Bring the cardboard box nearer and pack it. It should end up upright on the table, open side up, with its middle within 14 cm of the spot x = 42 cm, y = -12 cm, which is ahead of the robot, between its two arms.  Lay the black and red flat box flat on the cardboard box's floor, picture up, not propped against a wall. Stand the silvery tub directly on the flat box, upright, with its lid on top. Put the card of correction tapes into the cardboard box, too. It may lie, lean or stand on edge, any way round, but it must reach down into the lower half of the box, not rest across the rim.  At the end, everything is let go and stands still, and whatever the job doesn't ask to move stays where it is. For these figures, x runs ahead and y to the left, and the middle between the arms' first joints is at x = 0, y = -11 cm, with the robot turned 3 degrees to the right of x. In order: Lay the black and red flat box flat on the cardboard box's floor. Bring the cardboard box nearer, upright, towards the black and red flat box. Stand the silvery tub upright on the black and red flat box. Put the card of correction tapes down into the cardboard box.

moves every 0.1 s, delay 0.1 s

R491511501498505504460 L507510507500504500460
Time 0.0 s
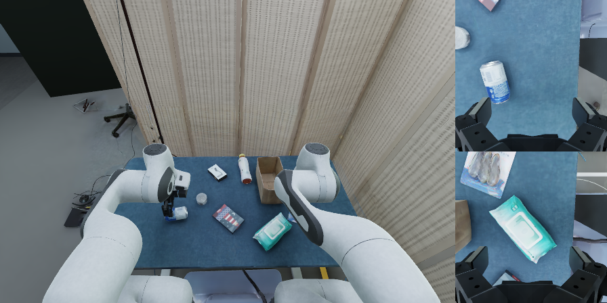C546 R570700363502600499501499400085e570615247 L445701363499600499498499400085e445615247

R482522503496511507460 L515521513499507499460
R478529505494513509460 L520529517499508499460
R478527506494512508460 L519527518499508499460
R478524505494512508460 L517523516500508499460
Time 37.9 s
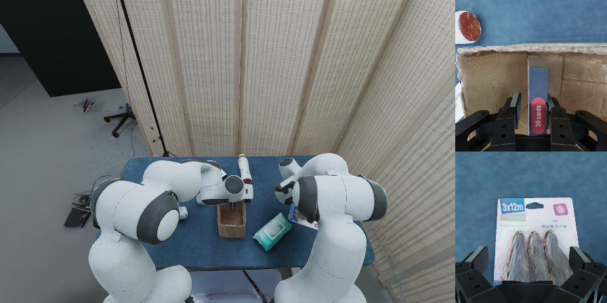C546 R606759396546586480461500408084e573621325 L507741400499591541501541409033e449613311

L499500500500500500540
L500500499500500500540
L500505498500500500536
L500510496500500500528
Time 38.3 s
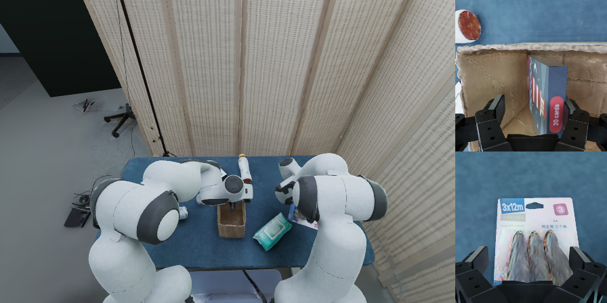C546 R606759396546586480461500408084e573621325 L506742399499591541501541409065e449614312

L500517491500500500519
L500519488500500500511
L500520486
L501521487
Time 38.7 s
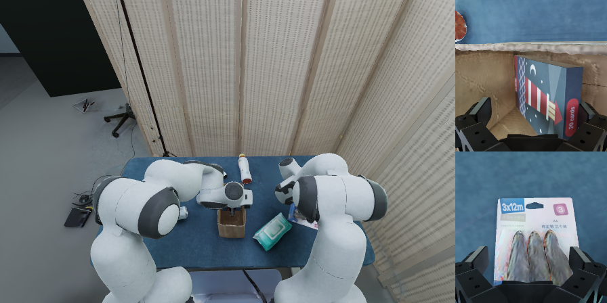C546 R606759396546586480461500408084e573621325 L506749394499591541500541409085e448615315

L501522489499500499500
L500522491498500500500
L500520495498500500500
L501519496498500500500
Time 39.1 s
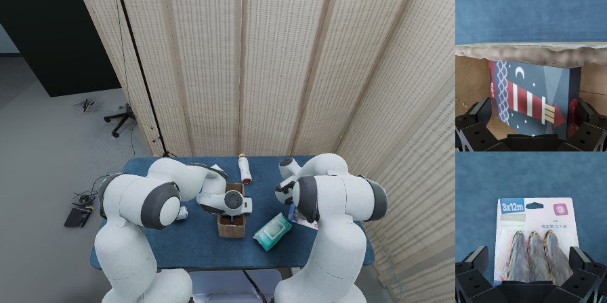C546 R606759396546586480461500408084e573621325 L506758390499592538500538408085e447618321

L501516497
L500512498498500500500
L501506499
L501502499
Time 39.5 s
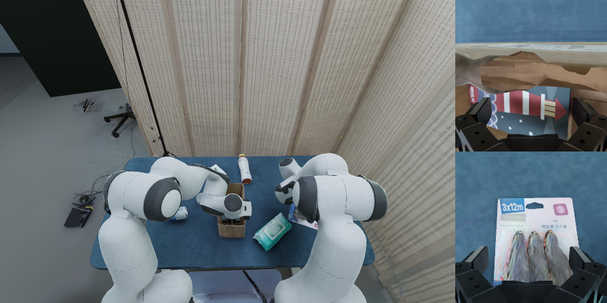C546 R606759396546586480461500408084e573621325 L507763388500593536500536407085e446621326

L500500497
L500499495
L500495494
L500493494
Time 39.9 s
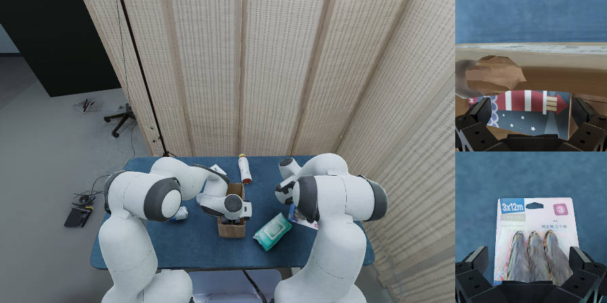C546 R606759396546586480461500408084e573621325 L507762387500593536500536407085e447620324

L500484496
L499477497
L499470497497500500500
L499470494494500500500
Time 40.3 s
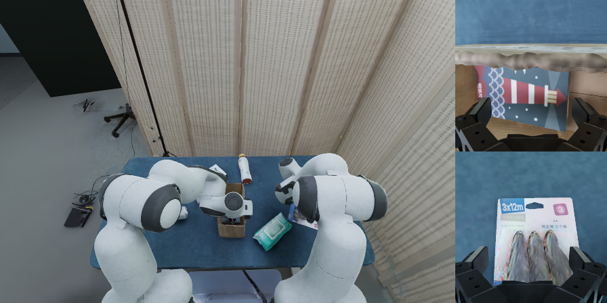C546 R606759396546586480461500408084e573621325 L507753386500594535500535406085e450615314

L499473494493500501500
L499482496496500501500
L500485496497500500500
L500489496497500500500
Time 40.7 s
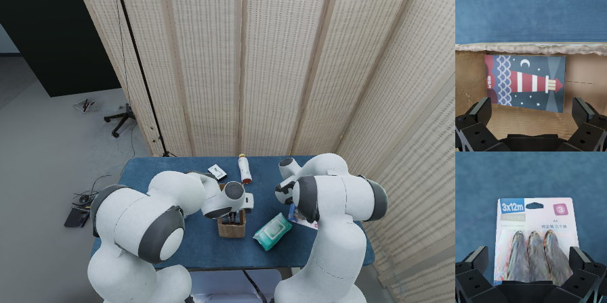C546 R606759396546586480461500408084e573621325 L507745384500596529500529404085e455611300

L498482498496500500500
L500486496496500500500
L502480495495500500500
L499476495494500500500
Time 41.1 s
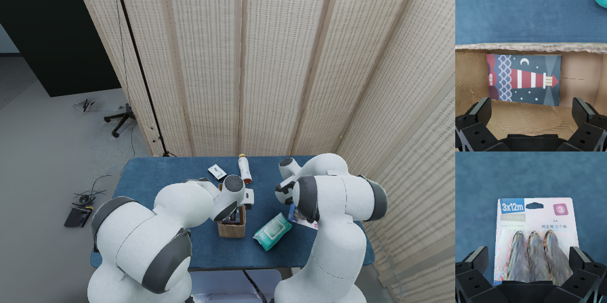C546 R606759396546586480461500408084e573621325 L507738383500597524501524403085e460610289

L500468496493500500500
L501468494493500500500
L500471494493500500500
L499484497496501500500
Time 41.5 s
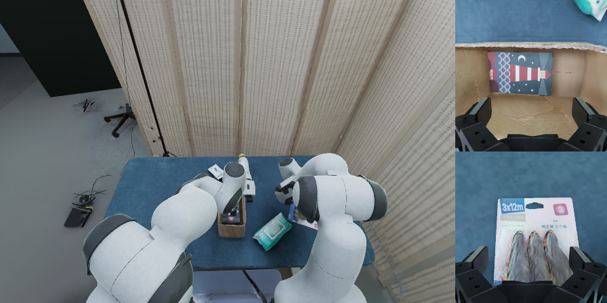C546 R606759396546586480461500408084e573621325 L507725382500599515501515401085e462610279

L500496498
L501504498
L500503500
hold
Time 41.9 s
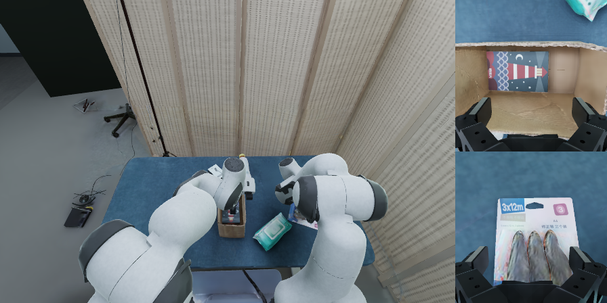C546 R606759396546586480461500408084e573621325 L507723381500599515500515401085e462610277

hold
hold
hold
hold
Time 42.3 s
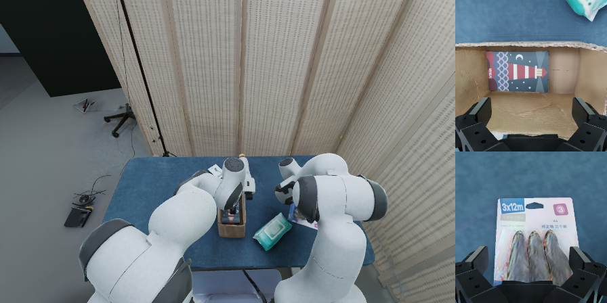C546 R606759396546586480461500408084e573621325 L507724381500599514500514401085e461609279

hold
L489499509499500500493
L478499518498500500493
L471499523496500500500
L473499522496500500500
L476500520
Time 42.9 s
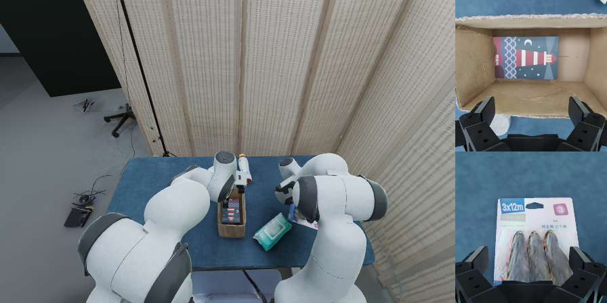C546 R606759396546586480461500408084e573621325 L496723390500599510501510401077e459609284

L475502520498500500500
L475509519497500500500
L475511520497500500500
L477515518497500500500
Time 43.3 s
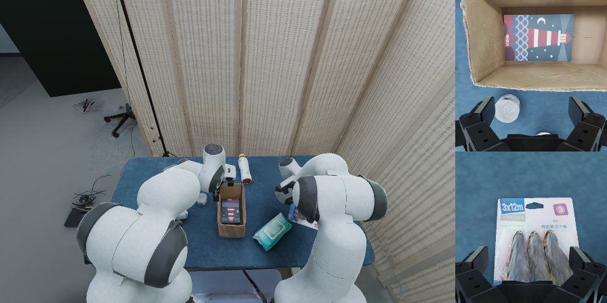C546 R606759396546586480461500408084e573621325 L485726398500600507502507400077e455610293

L478517517
L481522516498501500500
L481524516
L482524516498500500500
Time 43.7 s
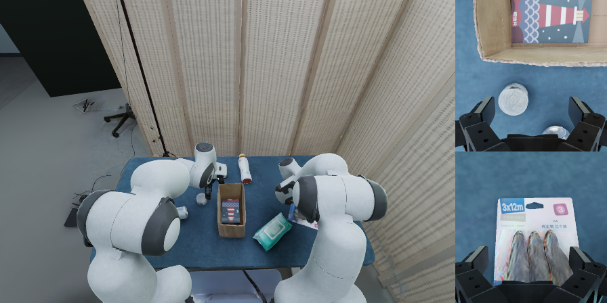C546 R606759396546586480461500408084e573621325 L476735404500600504501504400077e448612305

L482523515
L484521514498500500500
L487518512
L489514509
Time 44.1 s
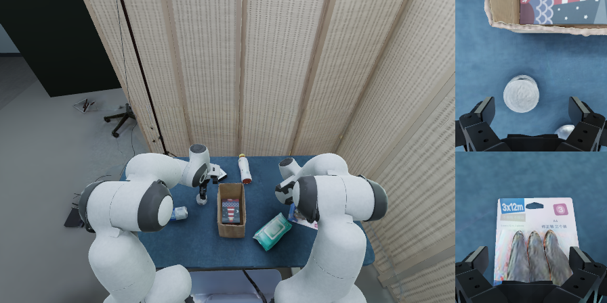C546 R606759396546586480461500408084e573621325 L469745410501600501501501400077e442615315

L494507505
L496506503
L496507504499500501500
L494509505
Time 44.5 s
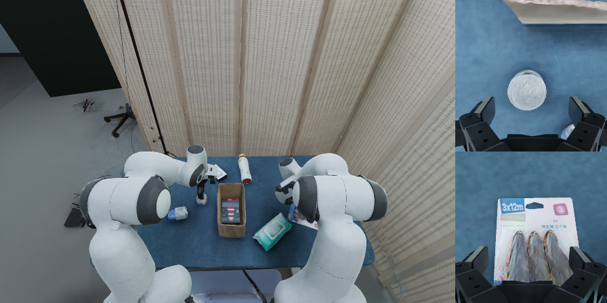C546 R606759396546586480461500408084e573621325 L466748412500600501501501400077e440617319

L495507504
L496504503
L497504502
L497506503
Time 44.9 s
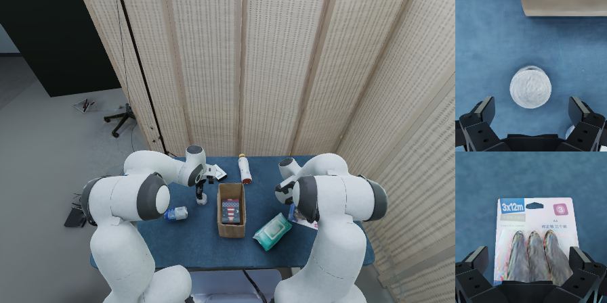C546 R606759396546586480461500408084e573621325 L464750413500600501502501400077e438619322

L496506504
L498503502
hold
hold
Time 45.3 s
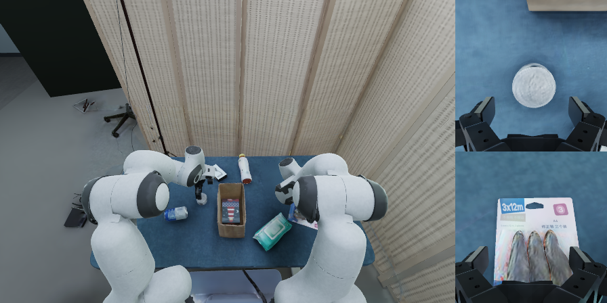C546 R606759396546586480461500408084e573621325 L463752414500600501501501400077e438620323

hold
hold
hold
hold
L501511499
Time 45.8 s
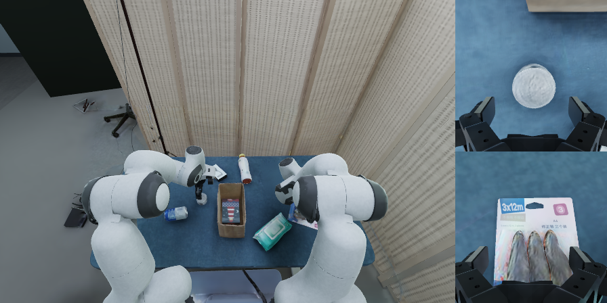C546 R606759396546586480461500408084e573621325 L463752414500600501501501400077e438621324

L502523499
L503529499
L501524501
L500513502
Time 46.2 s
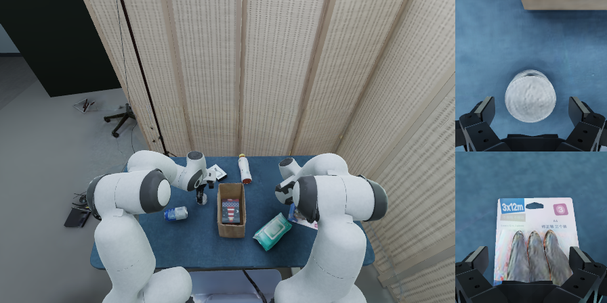C546 R606759396546586480461500408084e573621325 L464761413500600500501500400077e437623328

L501510502
L501511501
L500511501
L500509502
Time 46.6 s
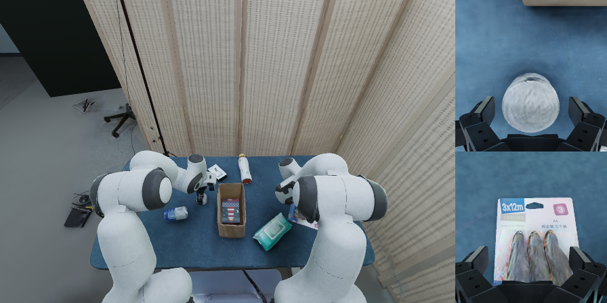C546 R606759396546586480461500408084e573621325 L464766413500600501502501400077e437625331

L501506502
L501506501
L500507501
L500508501
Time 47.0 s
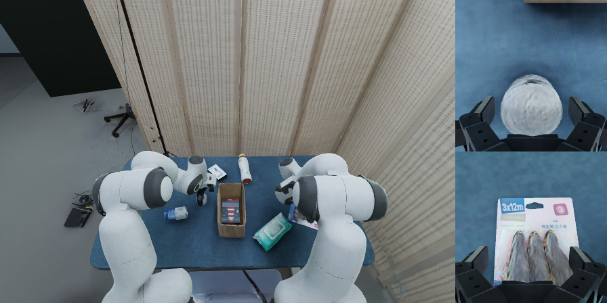C546 R606759396546586480461500408084e573621325 L464768413500600501501501400077e437627333

L501505501
L500502501
L500500501
hold
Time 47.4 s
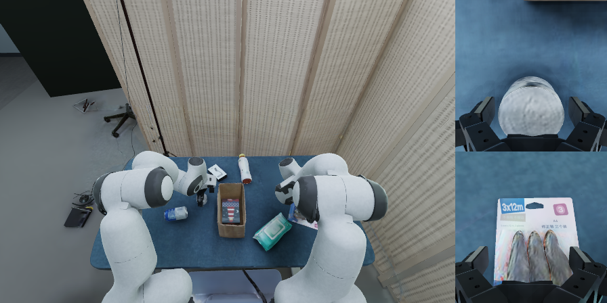C546 R606759396546586480461500408084e573621325 L464769413500600501501501400077e437628334

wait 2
L501500501499500500460
L501500501499500500460
L501500500499500499460
L501501499500500499460
